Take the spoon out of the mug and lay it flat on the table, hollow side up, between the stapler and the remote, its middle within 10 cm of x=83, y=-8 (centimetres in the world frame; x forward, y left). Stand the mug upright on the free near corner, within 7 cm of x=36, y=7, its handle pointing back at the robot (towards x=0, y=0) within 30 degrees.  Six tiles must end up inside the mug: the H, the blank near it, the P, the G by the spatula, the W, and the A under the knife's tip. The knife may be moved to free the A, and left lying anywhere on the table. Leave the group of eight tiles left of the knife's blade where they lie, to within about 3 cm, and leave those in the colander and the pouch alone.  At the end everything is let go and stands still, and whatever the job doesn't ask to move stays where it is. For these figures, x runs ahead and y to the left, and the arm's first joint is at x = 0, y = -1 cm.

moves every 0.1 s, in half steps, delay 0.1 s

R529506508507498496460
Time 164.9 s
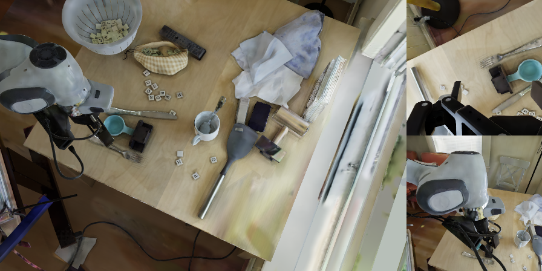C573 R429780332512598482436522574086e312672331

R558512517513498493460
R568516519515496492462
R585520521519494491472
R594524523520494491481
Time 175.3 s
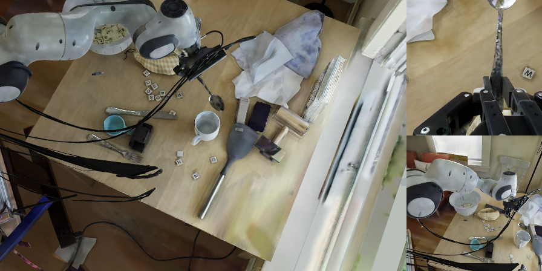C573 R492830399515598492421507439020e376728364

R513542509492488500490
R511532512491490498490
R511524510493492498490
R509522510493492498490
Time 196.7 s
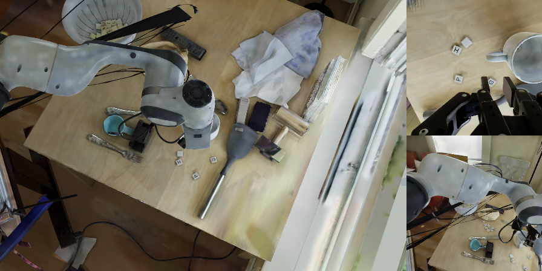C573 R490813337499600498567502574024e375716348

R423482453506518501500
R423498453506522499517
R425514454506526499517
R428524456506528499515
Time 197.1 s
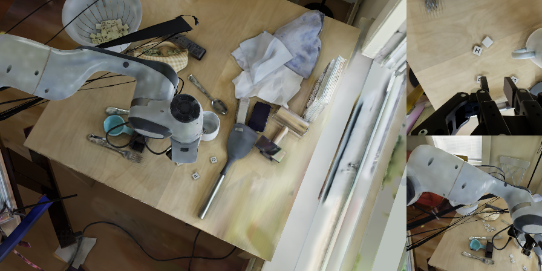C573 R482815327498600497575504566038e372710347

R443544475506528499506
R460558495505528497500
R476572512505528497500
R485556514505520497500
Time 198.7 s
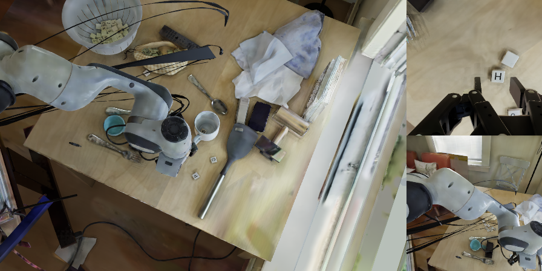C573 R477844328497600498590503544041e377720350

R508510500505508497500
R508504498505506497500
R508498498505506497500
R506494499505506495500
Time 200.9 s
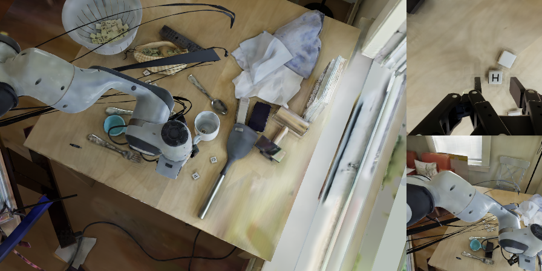C573 R478846328499600500591501541041e378721349

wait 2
R502506501500502498500
R504510501
R506512501
R508516498498504499500
R512522497
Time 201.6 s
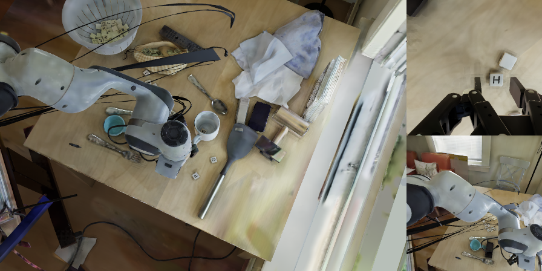C573 R477846329498600501591501541041e378721349

R511522495498506499500
R513528495497506497500
R513532495497504497500
R513530495495504497500
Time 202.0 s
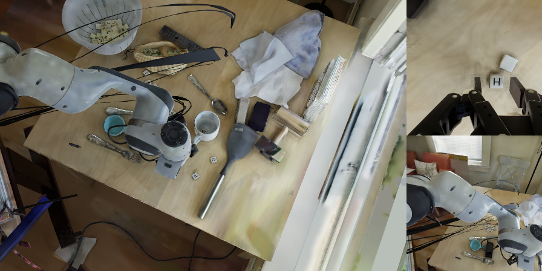C573 R477847329498600502592501540041e378721349

R513532493495504497500
R515534492495504497500
R515530492
R515532494
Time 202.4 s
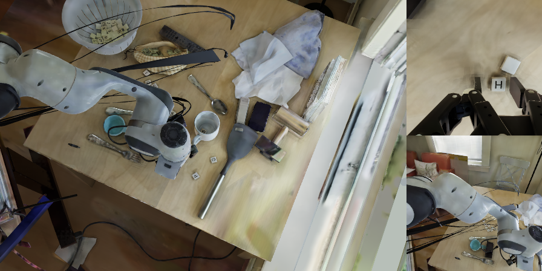C573 R477849329498600501592501540041e378722349

R517534494
R517534494
R517540494
R515546494
R515546494
R500500500500500500500
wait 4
R500498500
R500498500500500500460
R500498500500500500460
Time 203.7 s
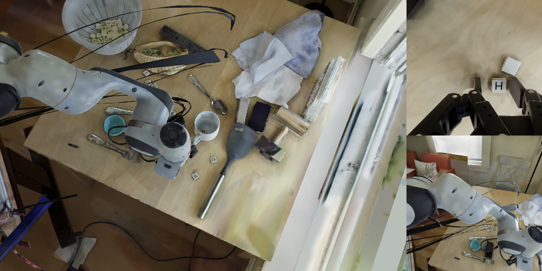C573 R477850329499600502592501540039e378722349

R500500500500500500460
R500500498500500500470
R498502499500500500479
R500502500500500500483
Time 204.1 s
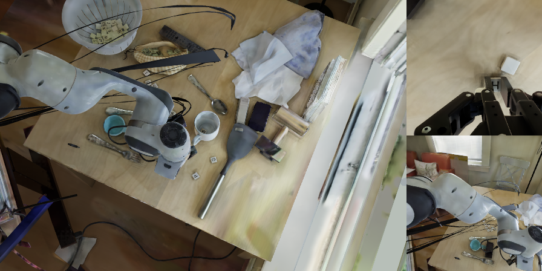C573 R477849329499600502592500540017e378721349

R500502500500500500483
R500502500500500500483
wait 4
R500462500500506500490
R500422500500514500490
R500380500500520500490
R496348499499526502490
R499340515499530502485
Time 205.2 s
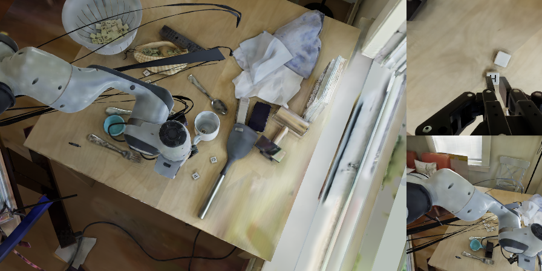C573 R479838329500600503594498534005e375717349

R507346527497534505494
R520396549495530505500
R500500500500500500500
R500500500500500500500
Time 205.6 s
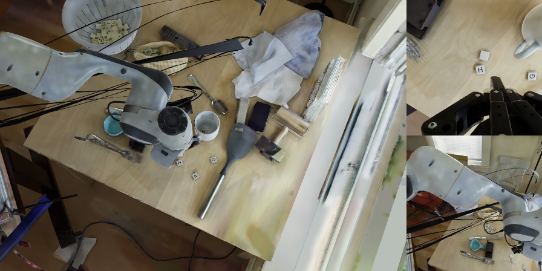C573 R481819335501600506597498523000e371709350

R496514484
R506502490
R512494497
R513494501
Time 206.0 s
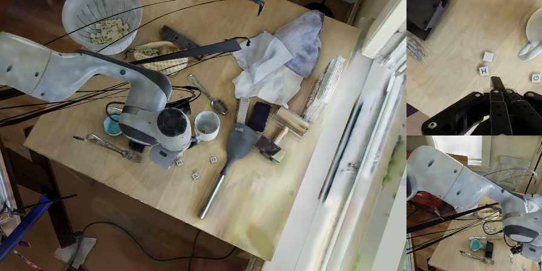C573 R479822333499600506597499524000e371709349

R513494501
R515524492495494497540
R515552484493486496540
R514558482491486498540
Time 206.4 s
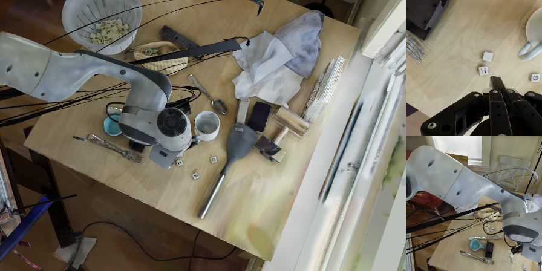C573 R479824332500600505596498527015e372710349

R513576478491484498531
R513580476491484498522
R515576478491486498513
R516568480491488498505
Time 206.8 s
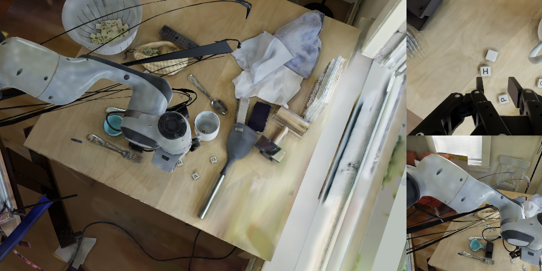C573 R479833330500600503594499533041e374713350

R519556483493488498500
R520546487493492498500
R520538489496494499500
R520532491
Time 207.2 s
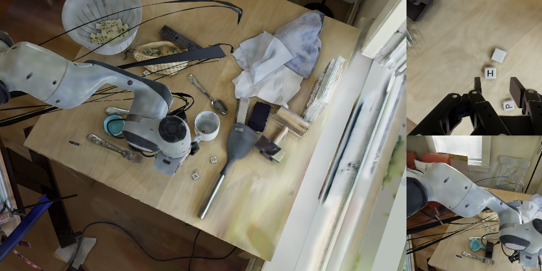C573 R478839329500600501593500537041e376717350

R520530491
R519530491
R519532491
R517530494
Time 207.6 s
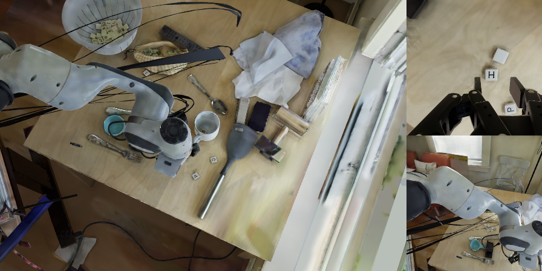C573 R479842328500600500593500537041e377719350

R517524494
R518518496
R518514496
R518512496
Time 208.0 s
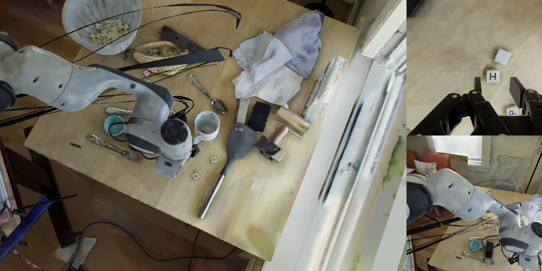C573 R479844328500600500593500538041e377720350

R516512496
R511510495
R506506499
hold
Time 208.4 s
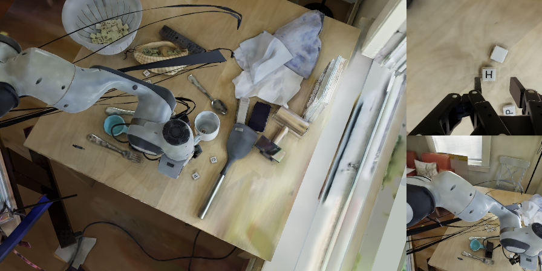C573 R481845327500600499593500538041e378722349

hold
R499496502
R498496500
R496498501
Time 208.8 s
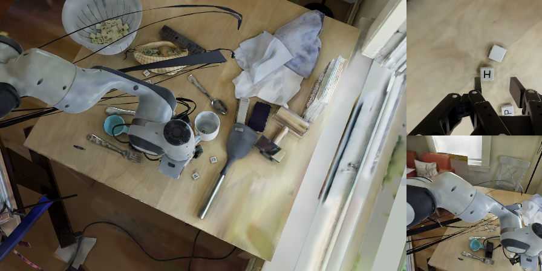C573 R481846328501600499592500538041e378723349

R496498501
R496498501
R496498501
R496498501
R496498501
R496498501
R496498501
R496498501
R496498501
R496498501
R496498501
R496498501
R496498501
R494504501
R492508502
R492510502
R495512503
R497516503
R500514502
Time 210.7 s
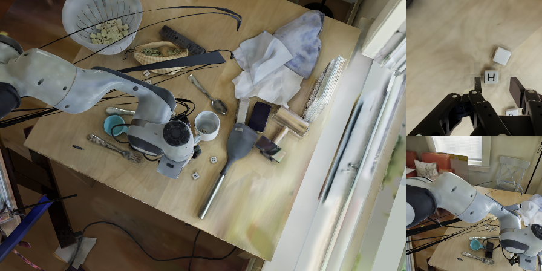C573 R480847328499600500593501538041e378723349

R502518501
R506520499
R508518498
R507522496
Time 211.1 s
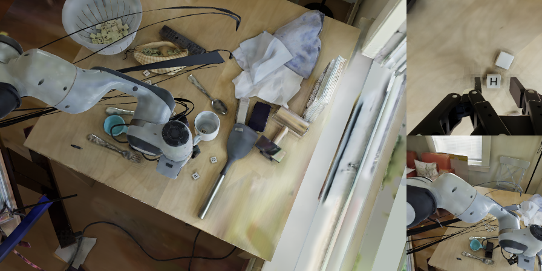C573 R479848328499600500593501538041e378723350

R509526496
R511526495
R511530495
R513532495
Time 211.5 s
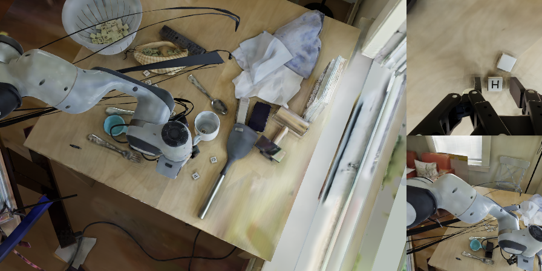C573 R478850329499600500593501538041e378723350

R513528495
R500500500500500500500
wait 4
R500498500
R500498500500500500460
R500498500500500500460
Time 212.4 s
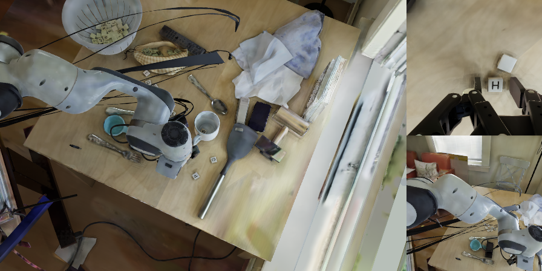C573 R479850329499600500593500538039e379723350

R500498500500500500460
R498502500500500500470
R498502500500500500479
R498502500500500500483
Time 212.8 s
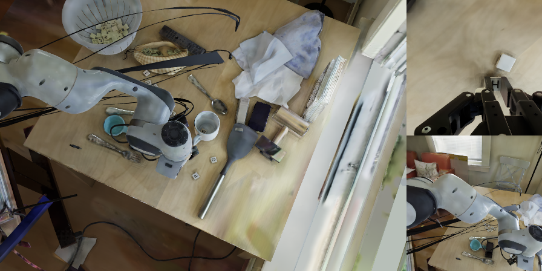C573 R479849329500600500593500538017e378723350

R498502500500500500483
R498502500500500500483
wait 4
R498462500500506500490
R498422500500512500490
R500378500500520500490
R498346500500526502490
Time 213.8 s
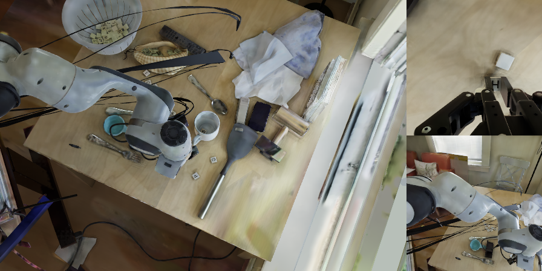C573 R479844329501600500594499535017e377720350

R503338514500530502490
R510342526499532504490
R525392543497530505490
R541438558495528505490
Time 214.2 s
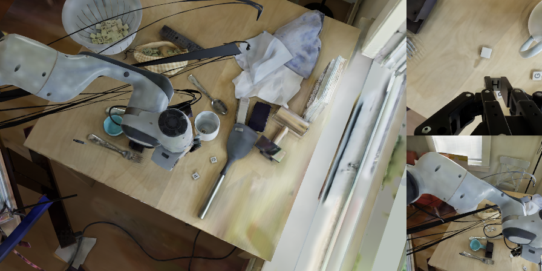C573 R481822333501600504598498522017e372712351

R554474563493524504490
R566498562491522504490
R574510560491520504490
R575514556491518504490
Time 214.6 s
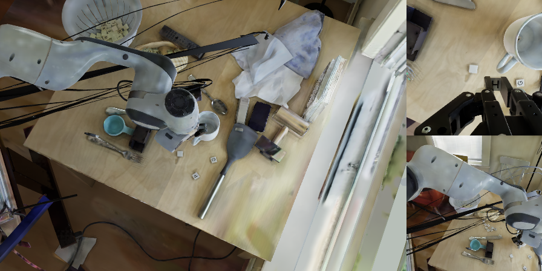C573 R486818344501600504599499511017e373713354

R566514542492516502490
R559514533492514502490
R554510526494512501490
R549506523495510503490
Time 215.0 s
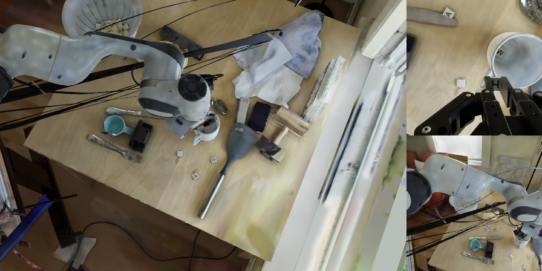C573 R493819351501600502600499506017e376721355

R544506520497510503490
R539506517497510503490
R534506514496508501490
R532506515496508501490
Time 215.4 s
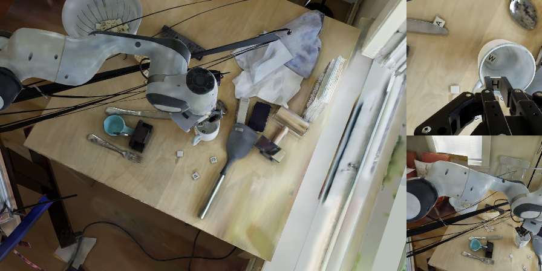C573 R497819354500600502600500503017e379727355

R528506516496508501490
R527506516499508502490
R523506511499506502490
R520506506
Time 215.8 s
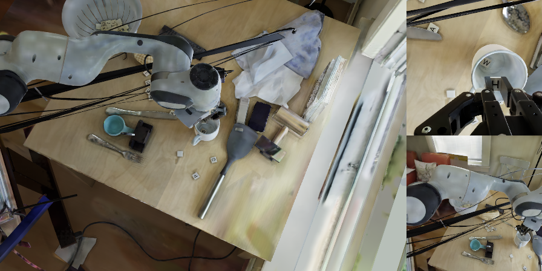C573 R499820357500600502600500501017e380730354

R515506501
R513506501
R509504502
R509504502
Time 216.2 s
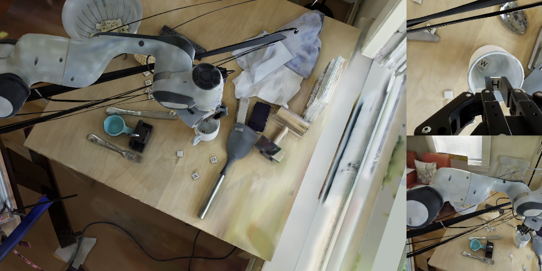C573 R499820357500600502600500500017e381733353

R511500503
R515494505
R514486509
R512482507
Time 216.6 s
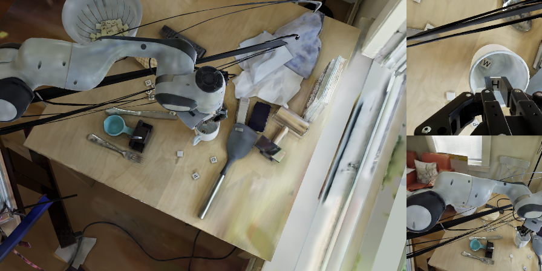C573 R500822356499600502600502499017e382735352

R505484505
R502490500
R499498496
R497502495
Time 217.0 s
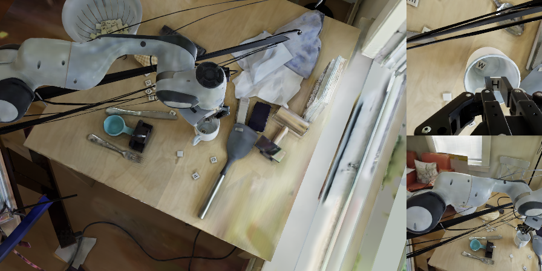C573 R501820357500600501600500499017e382736352

R495502497
R496502499
R496502501
R496502501
R496502501
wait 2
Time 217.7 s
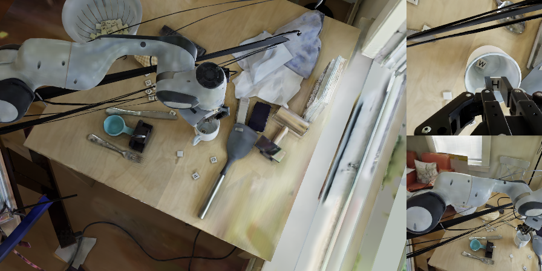C573 R501821357499600501600501499017e382736352

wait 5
R502522500500500498490
R506550499497500497490
R507568496
R512578497
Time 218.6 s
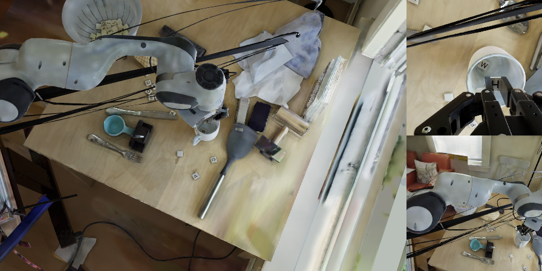C573 R500824357499600501600501499017e382737352

R514570497
R516558496
R516538498
R518524500
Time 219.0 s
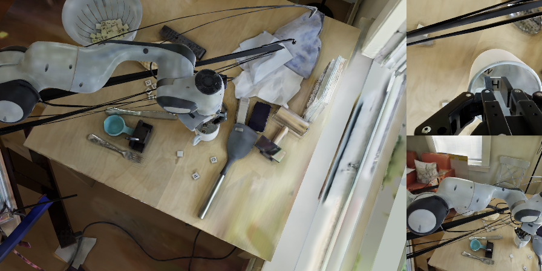C573 R499833357498600499600502499017e382740353

R518514500501500494514
R518510500501500494508
R518510500501500496508
R516510500
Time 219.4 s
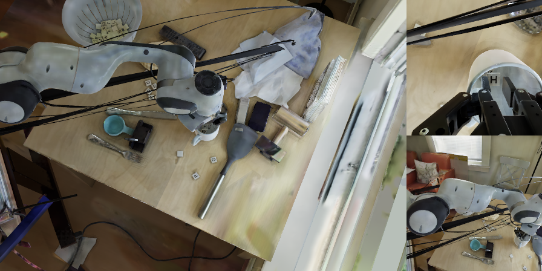C573 R500834357499600499600501499024e383741353

R516510500
R516510500
R516510500
R514508499
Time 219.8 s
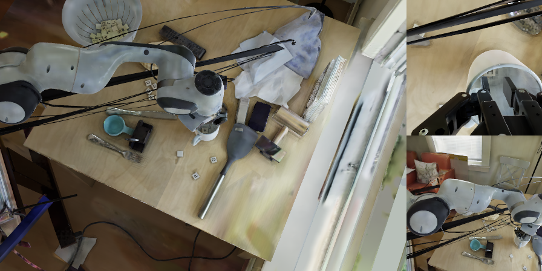C573 R500834357499600499600501499024e383742353

R510504500
R507502502
R503498503
R490462502
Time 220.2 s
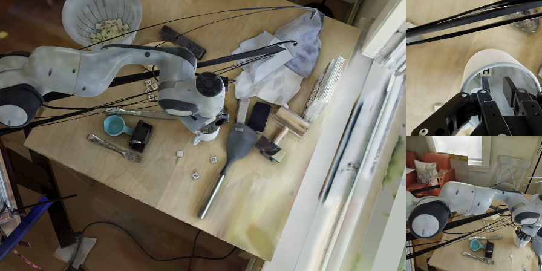C573 R502835356501600499600499499024e383743352

R480426501
R482378500
R482342500502500501500
R452362481503498505500
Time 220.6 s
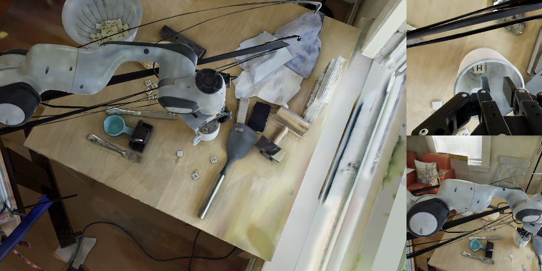C573 R505824357504600501600496499024e382738352

R424396459504498509500
R402438441503498512500
R383472433503496512500
R379488432504496509500
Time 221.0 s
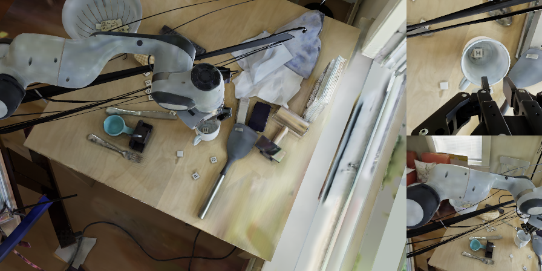C573 R499811349503600502600497498024e378724352

R373496434504496507500
R387496451503496505500
R386502453505496505517
R386510453507494504517e440402490
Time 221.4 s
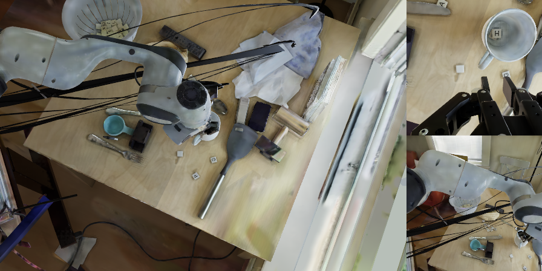C573 R490812340502600503600498497031e373714352

R388514453507494504515
R408538467507494504506
R427560487507494502500
R447556502507494502500
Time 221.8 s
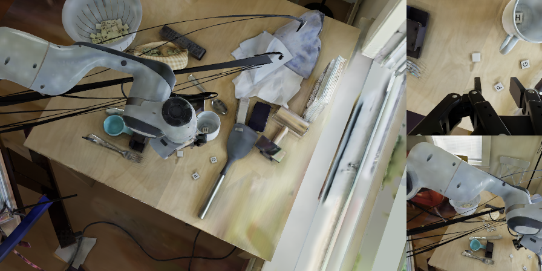C573 R482817334501600505600499498041e371710351

R462568511506494501500
R474574512506494501500
R481564507506494501500
R484570504504494501500
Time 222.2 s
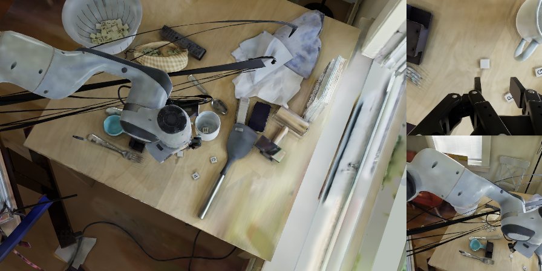C573 R479827336500600507600500498041e372711351

R488566501504496501500
R492560502504496499500
R497548503504494499500
R497540503502494500500
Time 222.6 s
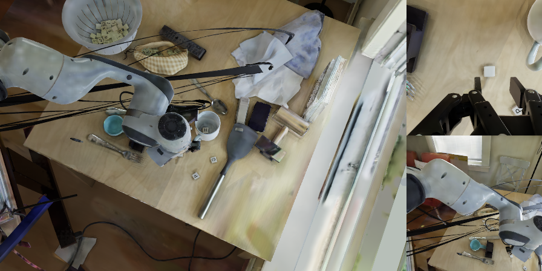C573 R479837336500600509600500498041e375716351

R497532503502494500500
R497526503
R496522501502494500500
R496520501502494500500
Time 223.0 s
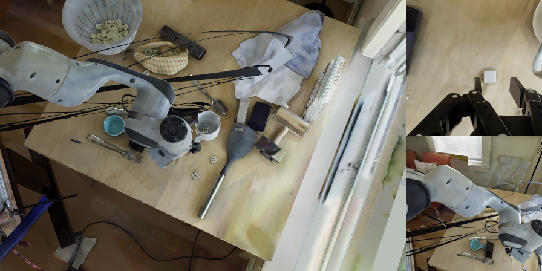C573 R479842337500600509600500498041e376719351

R494520501
R494520501
R494516501
R494510499
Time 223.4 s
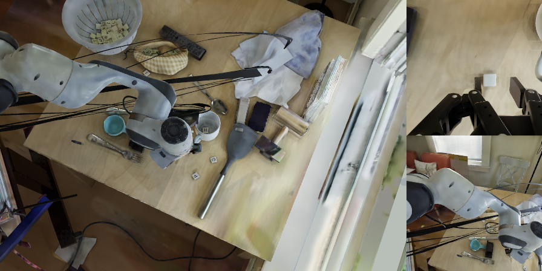C573 R480845337500600509600500498041e377721351

R494504499
R492502500
R492500500
R492500500
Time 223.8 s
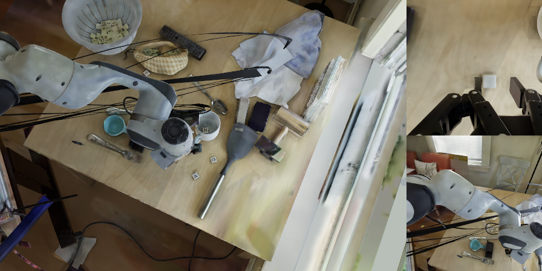C573 R480845337500600509600500500041e378722351

R492500500
R490498500
R490498500
R492498500
